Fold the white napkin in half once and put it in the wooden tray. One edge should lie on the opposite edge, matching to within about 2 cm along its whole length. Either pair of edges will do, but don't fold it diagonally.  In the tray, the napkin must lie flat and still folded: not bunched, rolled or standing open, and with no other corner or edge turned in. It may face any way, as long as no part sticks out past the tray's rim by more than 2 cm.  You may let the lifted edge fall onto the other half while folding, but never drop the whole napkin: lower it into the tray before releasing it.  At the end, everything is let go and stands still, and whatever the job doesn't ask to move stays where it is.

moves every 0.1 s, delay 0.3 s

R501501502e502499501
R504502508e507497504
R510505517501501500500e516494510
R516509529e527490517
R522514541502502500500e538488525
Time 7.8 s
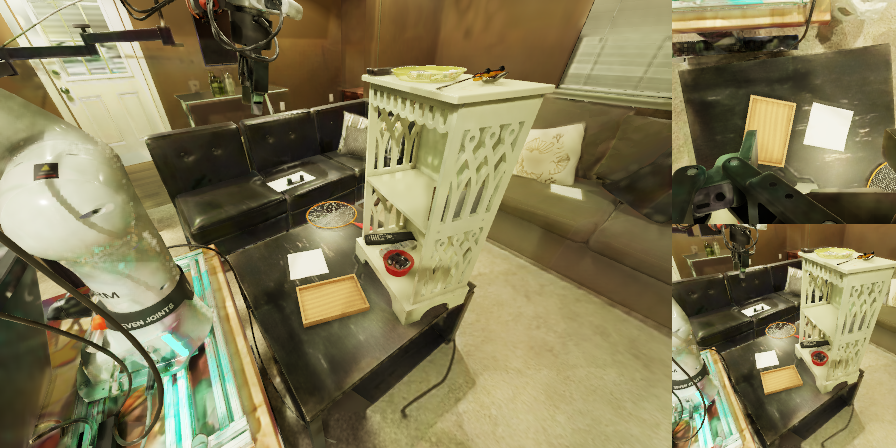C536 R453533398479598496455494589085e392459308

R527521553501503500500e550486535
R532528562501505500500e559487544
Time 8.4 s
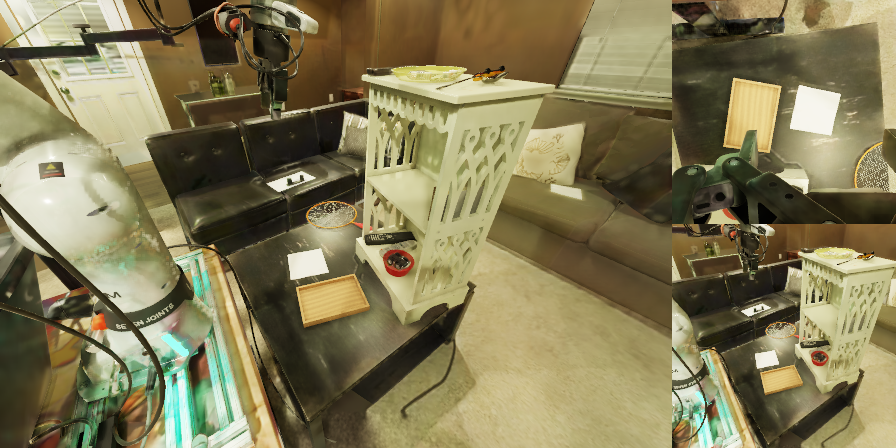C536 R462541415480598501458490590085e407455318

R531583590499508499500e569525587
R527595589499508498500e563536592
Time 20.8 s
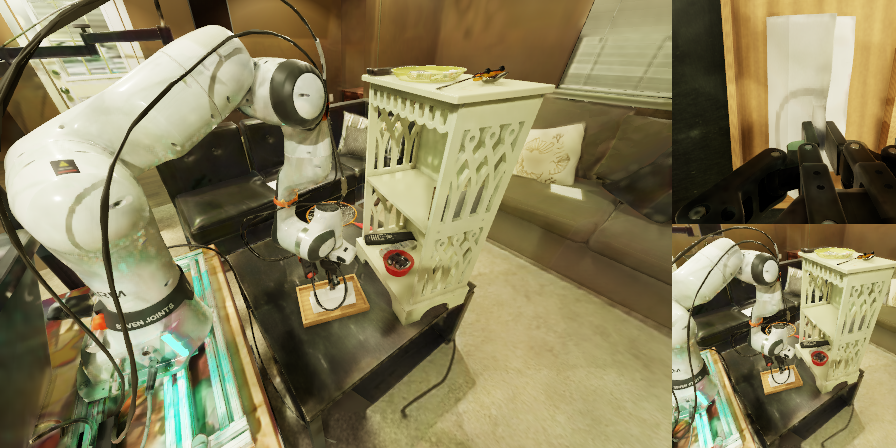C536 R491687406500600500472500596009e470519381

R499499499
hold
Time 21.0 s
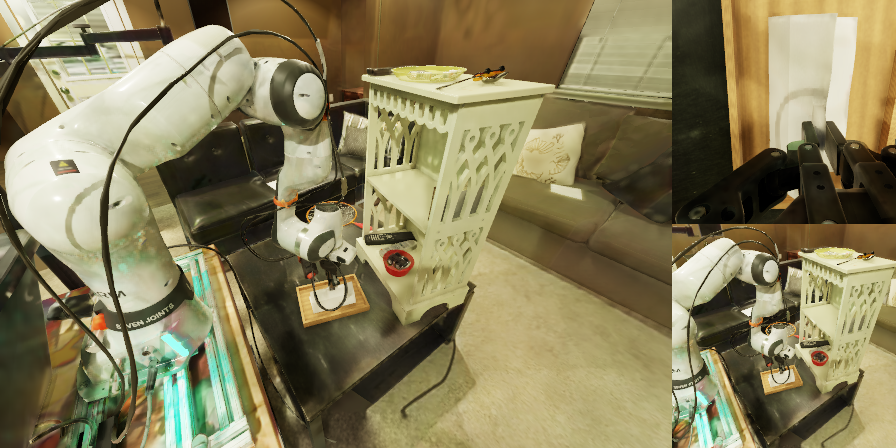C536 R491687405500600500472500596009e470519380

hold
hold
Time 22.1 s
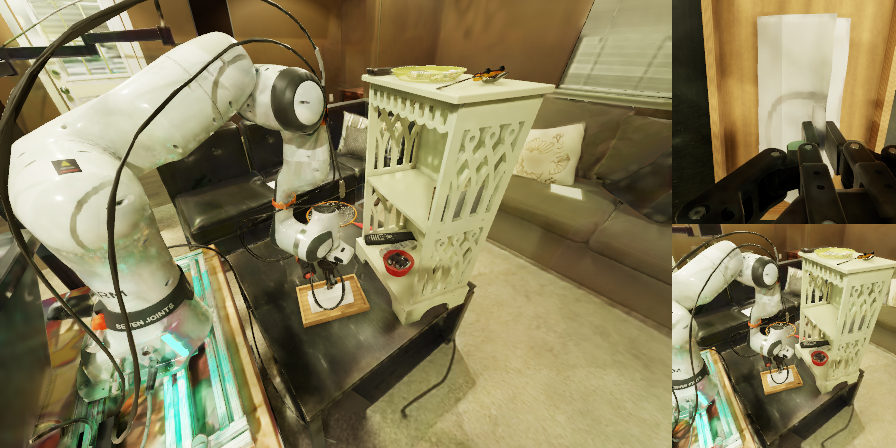C536 R488691410500600501469499595009e469523383

R501521511498504500491
R501517509498504500491
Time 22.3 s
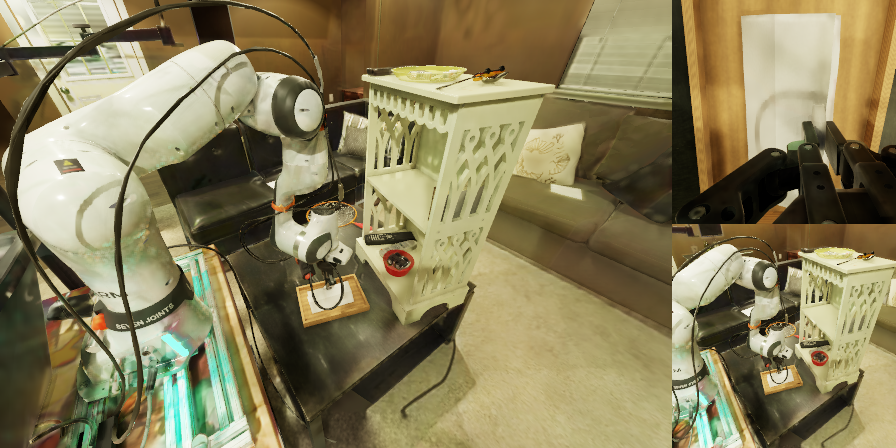C536 R487694412500600501469499595009e468526384

R500517508498504500491
R500516507498503500491
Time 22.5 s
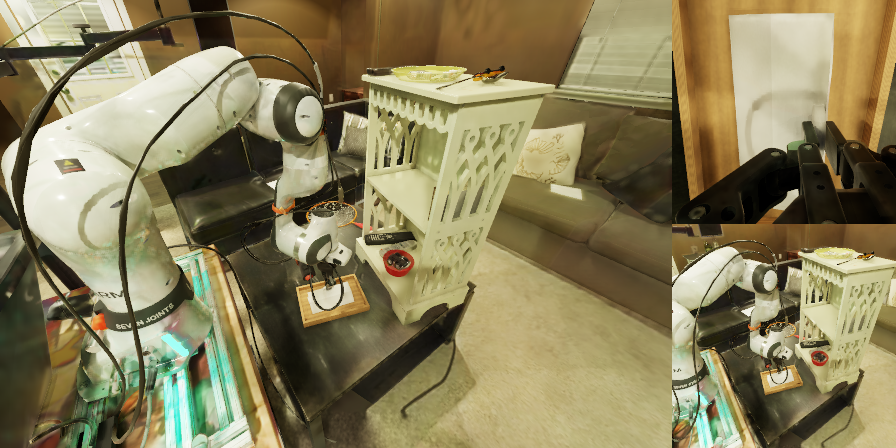C536 R487696413500600502469498595009e468529384

R499517506498503500491
R500516506498503500491
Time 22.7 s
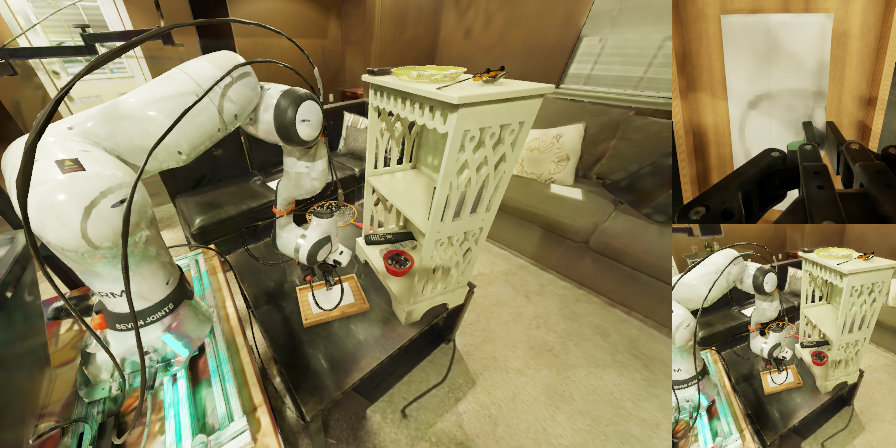C536 R487697414500600502469498595009e468530385

R500514505498504501491
R500511504497504501491
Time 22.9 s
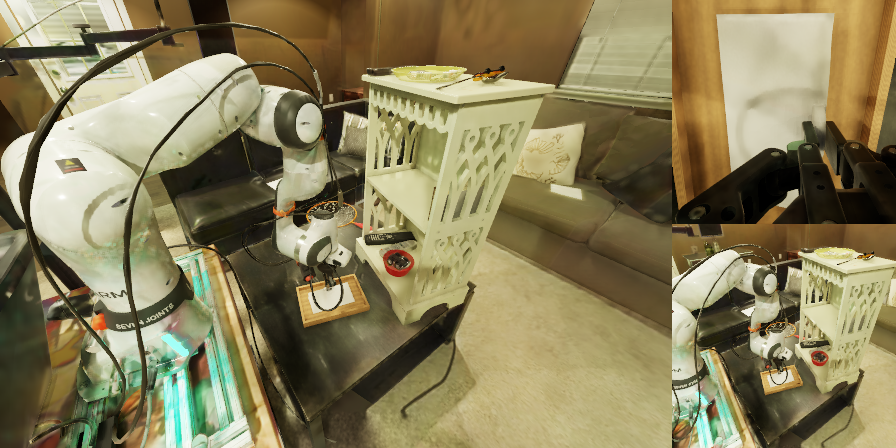C536 R487698415500600502469498595009e468531385

R500509503497504501491
R500508503498503500491
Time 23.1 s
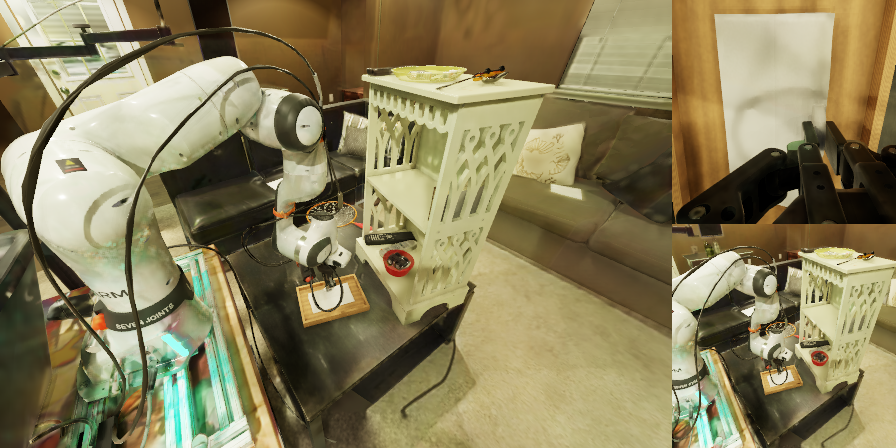C536 R487700415500600502469498595009e468532385

R500507502498503500491
R500507502498503500491
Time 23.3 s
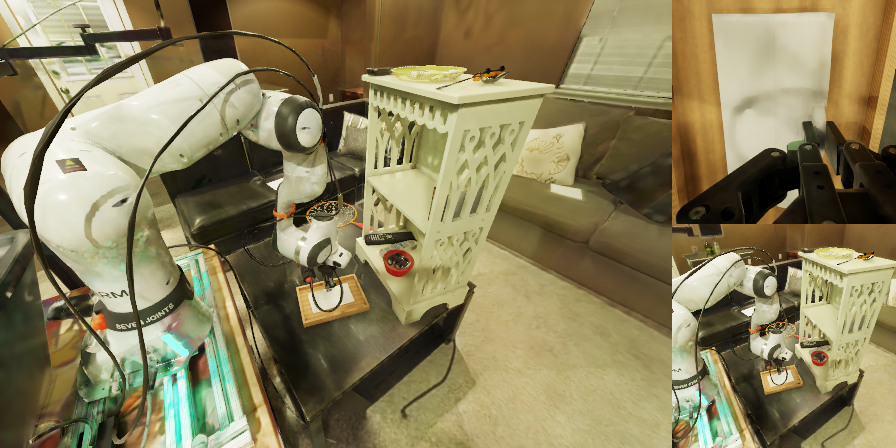C536 R487700415500600502469498595009e468533385

R500507502498503500491
R501505502
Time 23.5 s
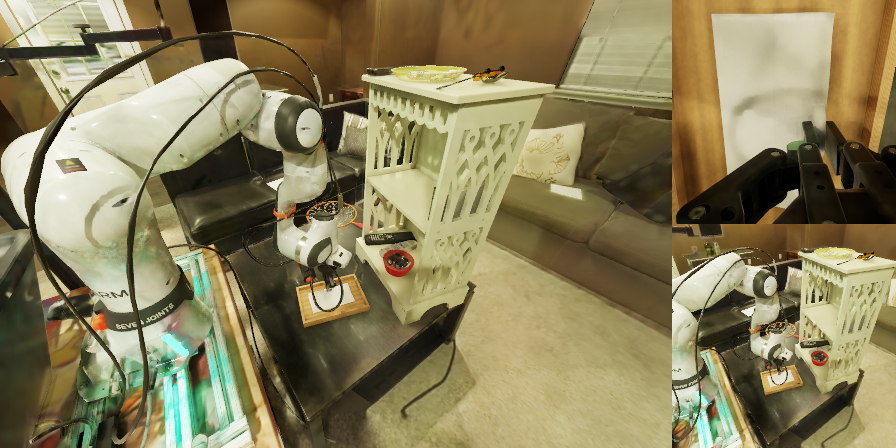C536 R487700415500600502470498595009e467533385

R501503500
R502501499
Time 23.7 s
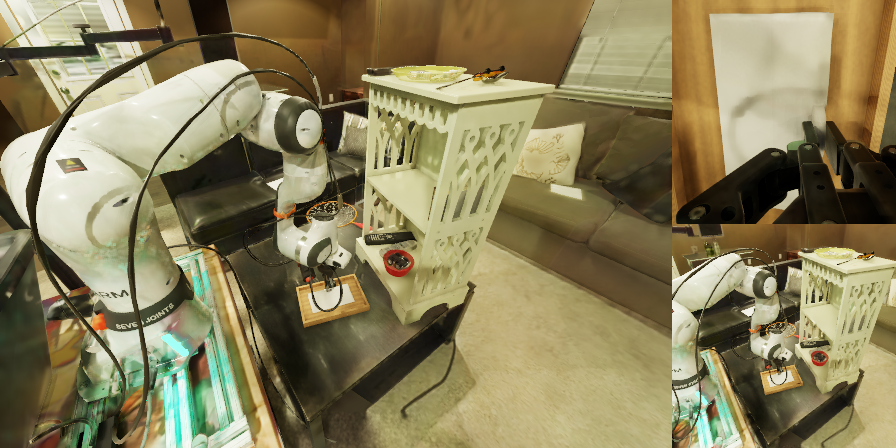C536 R487701416500600501471499596009e467534386

R503500497
R503499497
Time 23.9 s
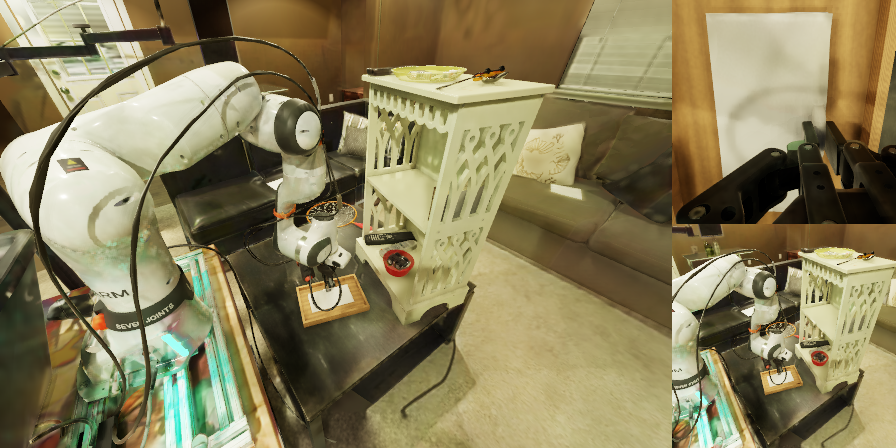C536 R487702416500600500472500596009e466535386

R502499498
hold
